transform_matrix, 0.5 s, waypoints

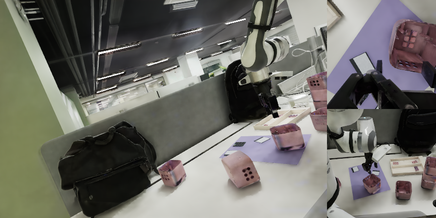R 462 -49 145, 0 -2 -100, -83 56 -1, 58. Camera -83 600 399, 95 -30 -7, -31 -88 -36
matrix: -0.561 -0.828 0.002 0.462 -0.828 0.561 -0.018 -0.049 0.014 -0.012 -1.000 0.145; gripper: 0.058

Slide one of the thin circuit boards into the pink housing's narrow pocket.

matrix: -0.164 -0.986 -0.007 0.559 -0.986 0.165 -0.005 -0.073 0.006 0.006 -1.000 0.076; gripper: 0.066
